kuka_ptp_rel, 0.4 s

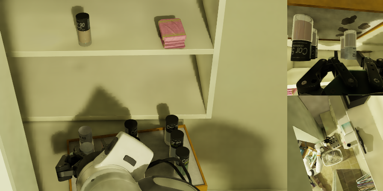R joints -9 65 106 -115 -117 125 65, 686 -265 880, 80 -41 -43, 45 90 -2, 46. Camera 169 65 1504, 57 -52 -63, -68 -74 -1

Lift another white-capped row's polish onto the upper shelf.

PTP_REL {A1 -0.10, A2 -0.62, A3 -0.20, A4 0.09, A5 0.43, A6 0.40, A7 0.27}
GRIP(0.1)
